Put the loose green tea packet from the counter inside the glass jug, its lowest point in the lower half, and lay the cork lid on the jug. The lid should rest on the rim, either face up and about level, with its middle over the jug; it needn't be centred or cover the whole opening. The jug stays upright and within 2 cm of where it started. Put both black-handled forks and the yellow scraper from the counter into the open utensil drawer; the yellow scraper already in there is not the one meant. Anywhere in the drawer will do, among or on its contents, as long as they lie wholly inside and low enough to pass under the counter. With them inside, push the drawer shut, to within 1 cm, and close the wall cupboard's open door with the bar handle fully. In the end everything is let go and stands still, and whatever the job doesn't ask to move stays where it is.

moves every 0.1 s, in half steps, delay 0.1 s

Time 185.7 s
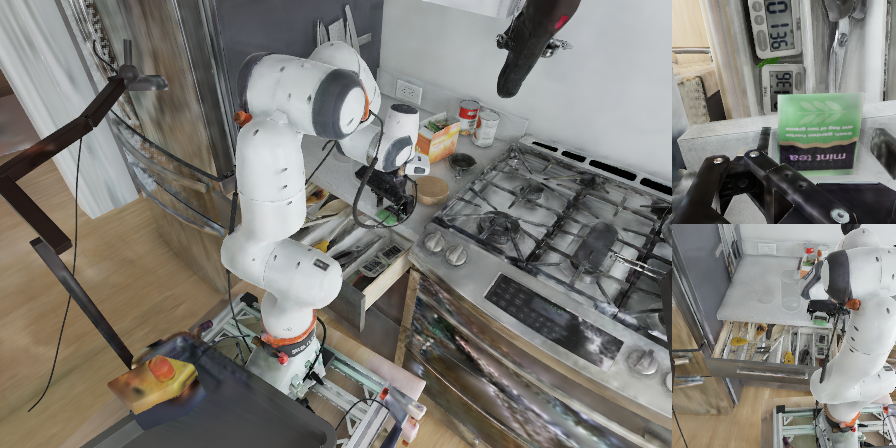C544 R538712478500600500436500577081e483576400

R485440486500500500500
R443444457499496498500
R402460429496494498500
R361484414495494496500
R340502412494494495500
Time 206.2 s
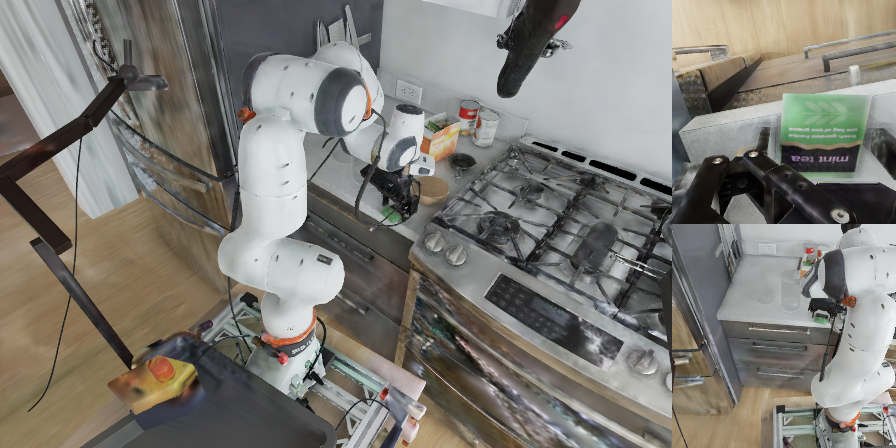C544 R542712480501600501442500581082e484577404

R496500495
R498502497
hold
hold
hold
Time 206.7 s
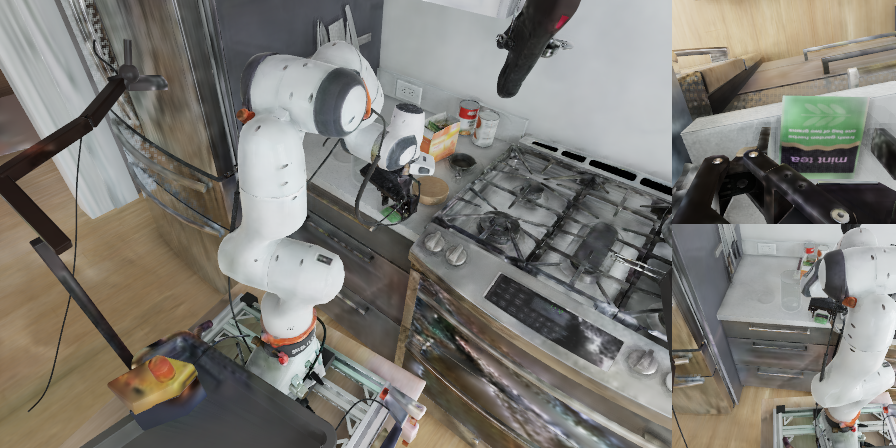C544 R542712479500600500442500581082e484577403

hold
R500502500500500500460
R500502500500500500460
R500502500500500500460
R500504500500500500460
R499508496497500500460
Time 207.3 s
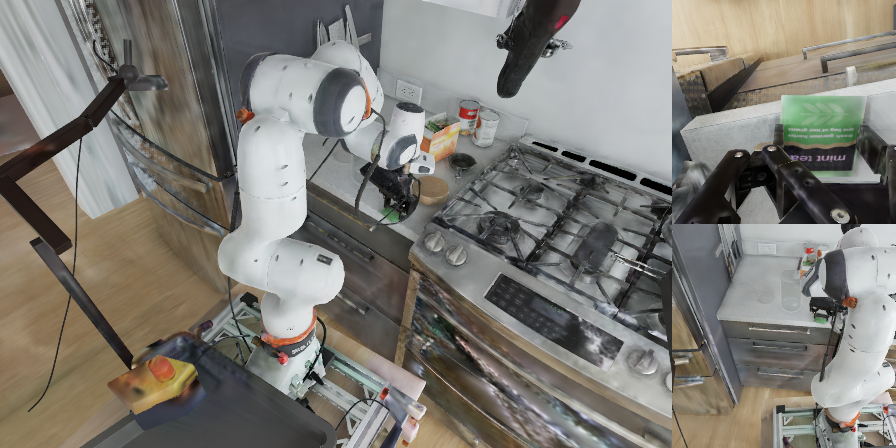C544 R542711480500600501442500581057e484577403

R498512497497500500460
R488502494497496500460
R481490492497492500465
R475498486497490500474
R471504484497488500483
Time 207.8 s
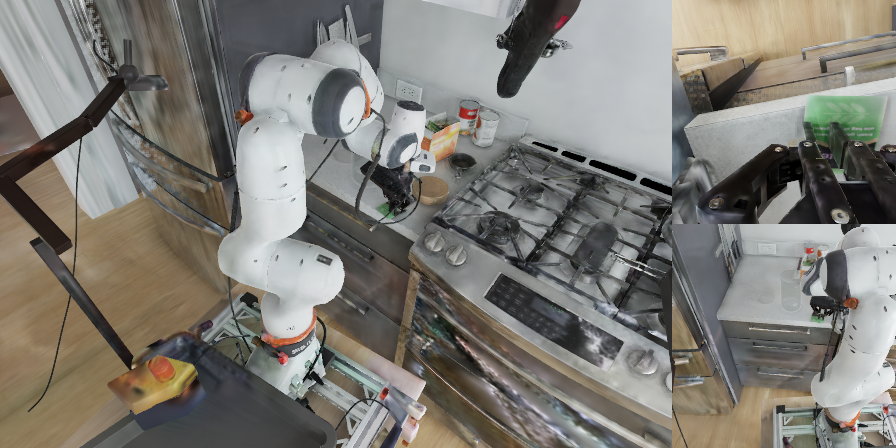C544 R541710479500600501441499581013e484576402

R476512485499490498492
R483518488498492497500
R489518488498494497500
R491518492
R491518492
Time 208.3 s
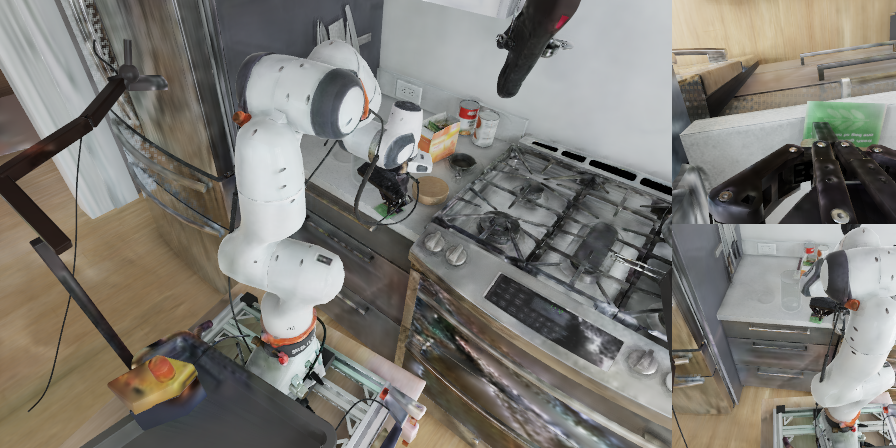C544 R539710479499600501438499578000e483576401

R491518492
R491518492
R491518492
R491518492
R494518492
R494518492
R494516492
R494516492
R494516492
R494516492
R496500495498498497540
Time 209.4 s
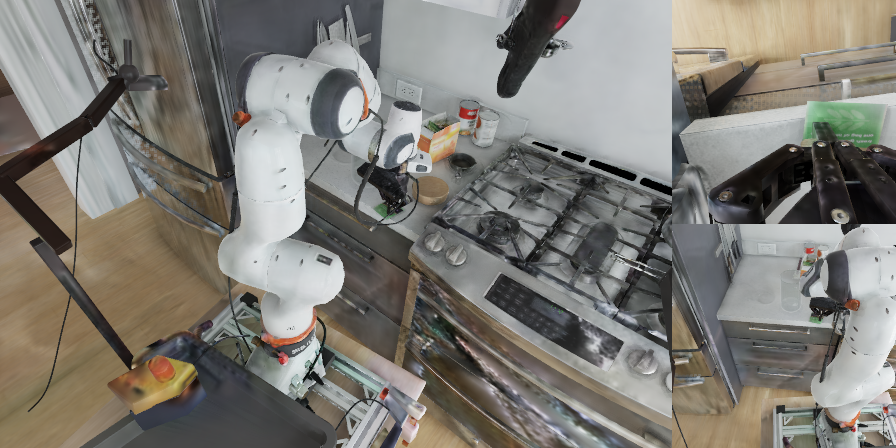C544 R539710478499600500437499578000e483576401

R499484498498498497540
R497480510499500498540
R494474522499504498540
R494474535499506498540
R495472544500508497540
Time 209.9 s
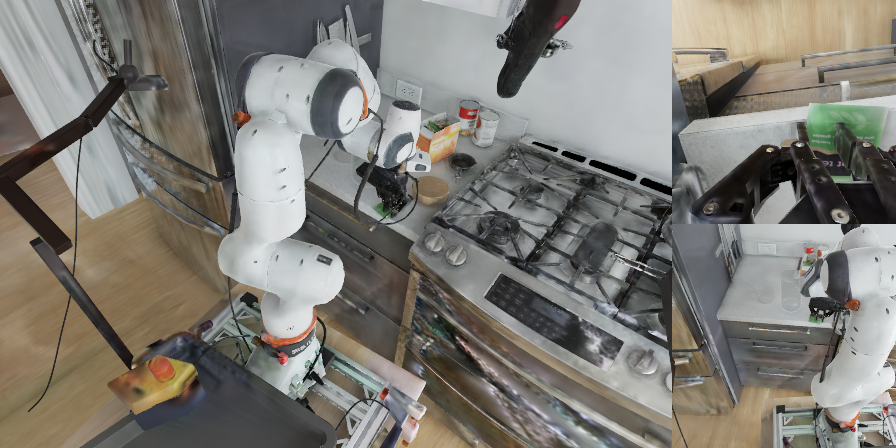C544 R538710479499600500437500577031e483576401

R498476537500508497540
R503482528499508498537
R506486518499506498529
R509488516499506498521
R509488516499506498512
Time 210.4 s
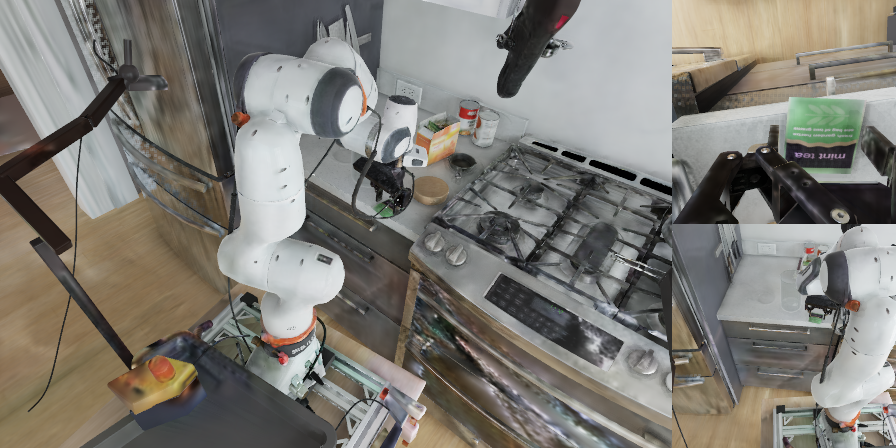C544 R536708482499600500437499578073e482576401

R509488516499506498500
R508490514
R507496510
R505500504
R504504499
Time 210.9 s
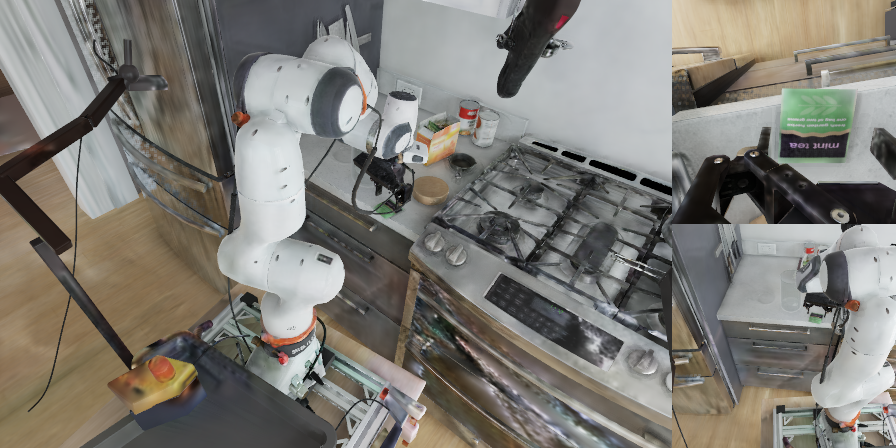C544 R537706484499600500440499580081e482576401

R503504498
R503502498
hold
hold
hold
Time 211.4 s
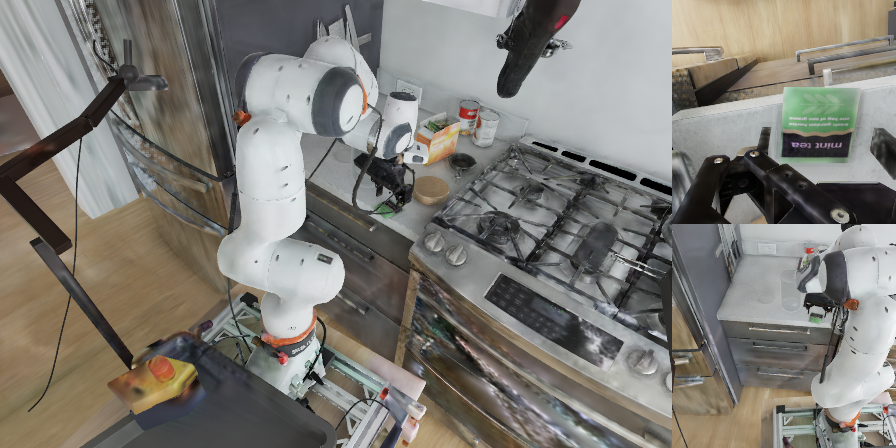C544 R538707484500600499440500580081e483576402

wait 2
R497512500
R498524501
R498532501
R498536501502502499500
R499534506
R500530507
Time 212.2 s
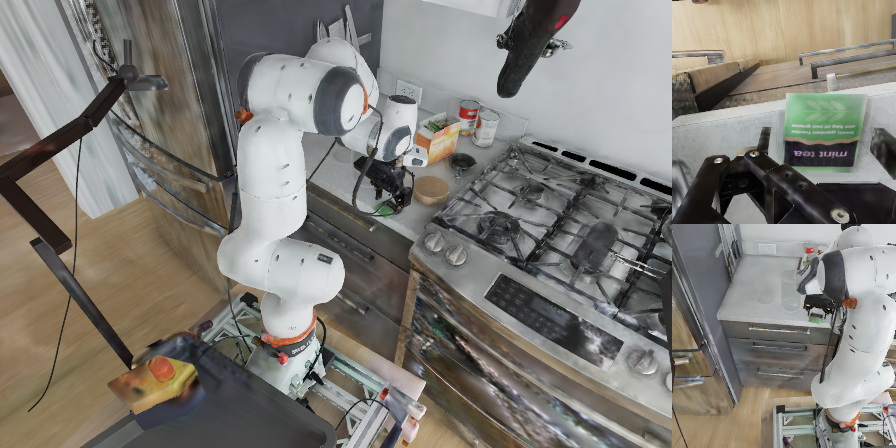C544 R537710483500600498440502580081e483577404

R499520508
R499514508506502498500
R499508508506502498500
R499506508507502500500
R499506508507502500500
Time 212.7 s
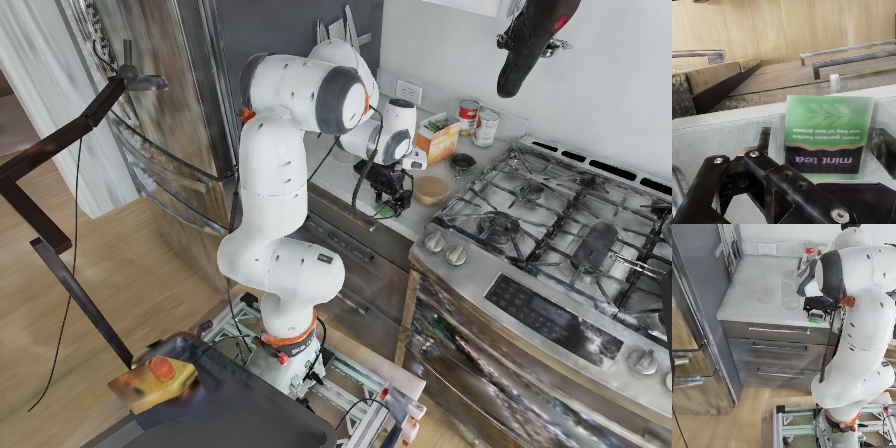C544 R537712483500600497439502580081e484577406

R499506508507502500500
R496506505
R496506501
R494504499
R496502498
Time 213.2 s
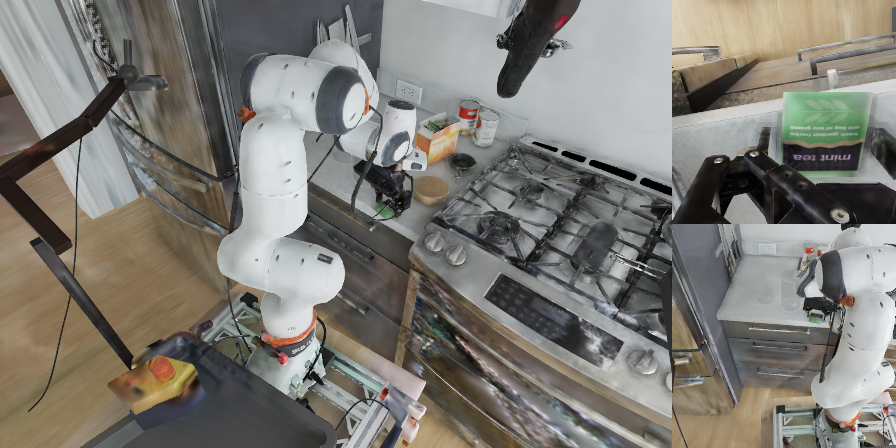C544 R538713484501600500441501581081e484578406

hold
hold
hold
hold
hold
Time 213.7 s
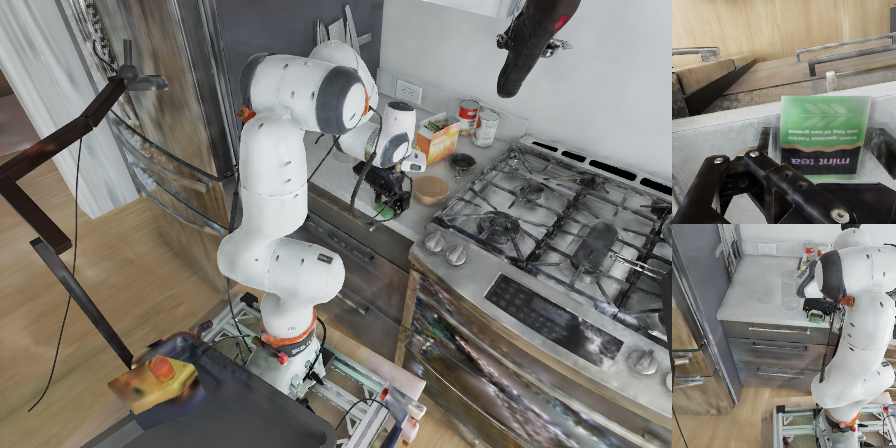C544 R537713484500600500440500580081e484578406

R502498499500500500460
R502498499500500500460
R502498499500500500460
R499494496498500501460
R499498496498500501460
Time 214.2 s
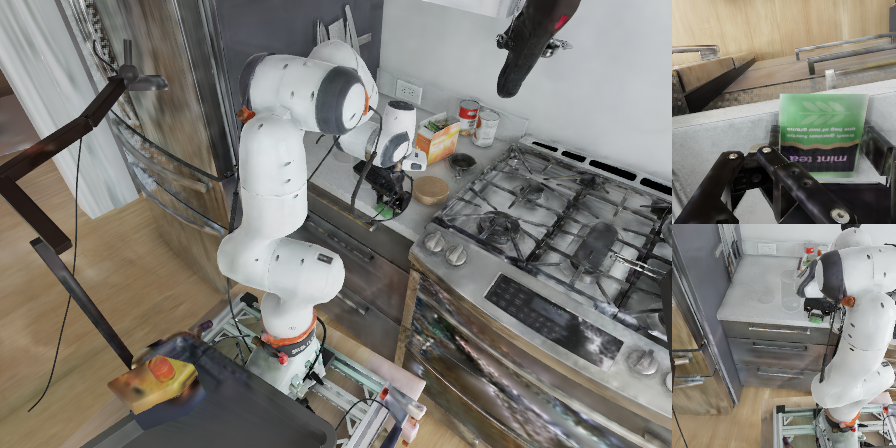C544 R537712485500600501440500580067e484577405

R499496496498500501460
R498496497498500501460
R498496497
R498496497
R498496497
R498496497
R498496497
R498496497
R498496497
R498496497
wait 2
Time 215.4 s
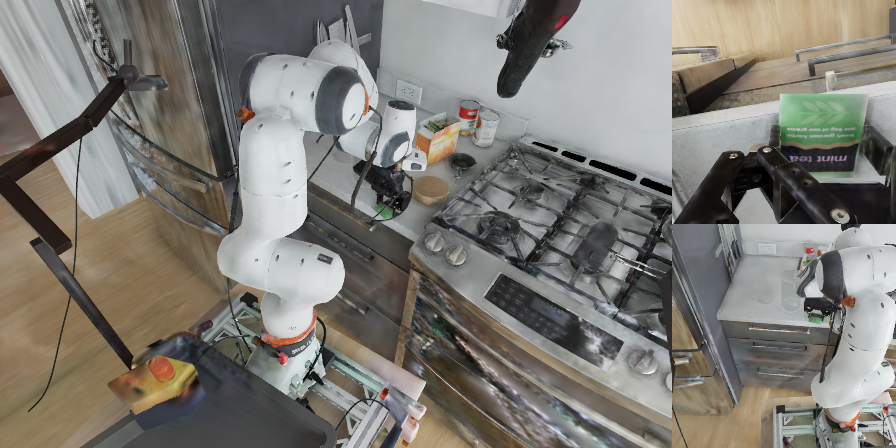C544 R537712484500600500440500580067e484577405

hold
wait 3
R500494497
R498488491
R495490484
R493492478
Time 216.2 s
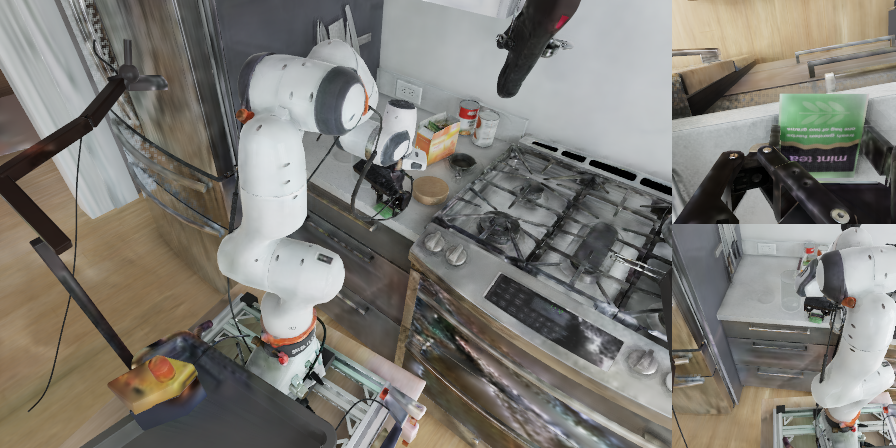C544 R537711484499600500440500580067e483577404

R492502476
R492508476
R496508481
R498506487
R501504492
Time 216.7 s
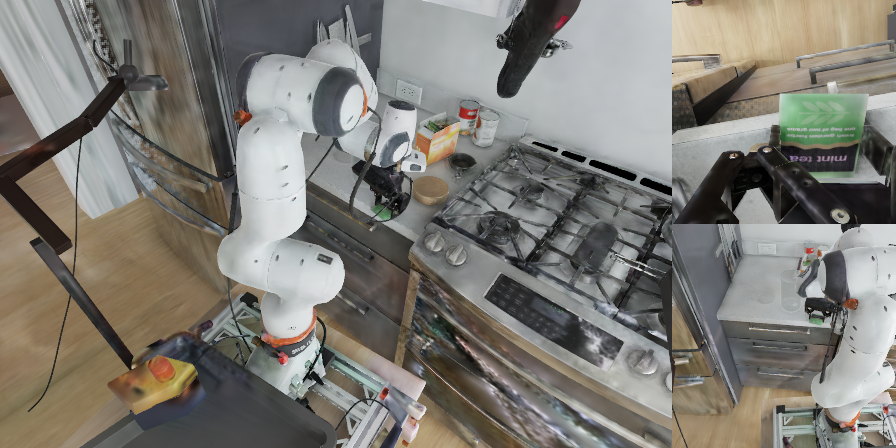C544 R535711481498600499441499580067e483576403

R502502493
R504502495
R504502495
R504502495
R503502498
R503502500
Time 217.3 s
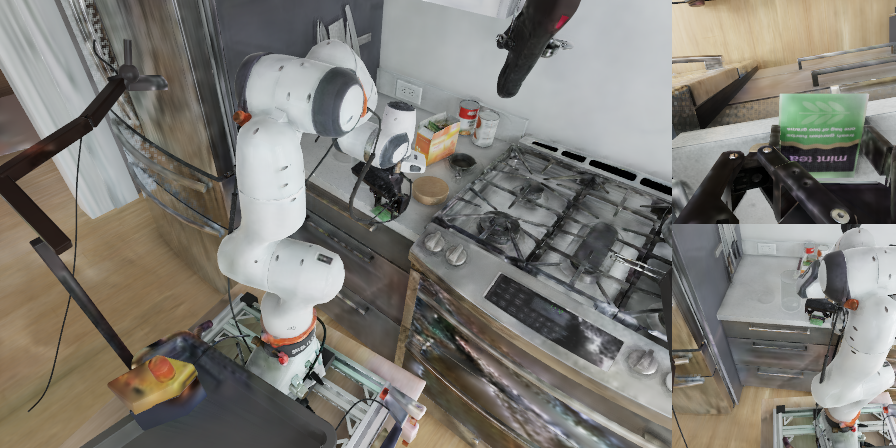C544 R535711480499600499440500580067e483576402

R504502502
R504502502
hold
hold
hold
